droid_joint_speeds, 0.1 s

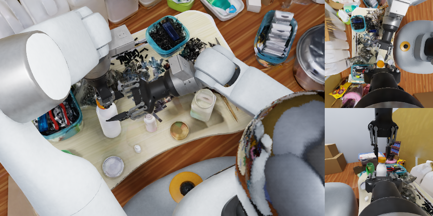R joints -52 68 -1 97 8 -20 -53, 428 112 142, 16 91 -38, 99 -17 0, 48. L joints 107 83 -51 -104 -92 23 34, 429 114 210, 0 -1 -100, -100 -6 0, 36. Camera -34 177 1230, 35 -16 -92, -43 -90 0

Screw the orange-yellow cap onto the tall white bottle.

[0.00, 0.00, 0.00, 0.00, 0.00, 0.00, 0.00, 0.96, 0.04, -0.02, -0.01, 0.00, -0.59, 0.35, -0.31, 1.00]
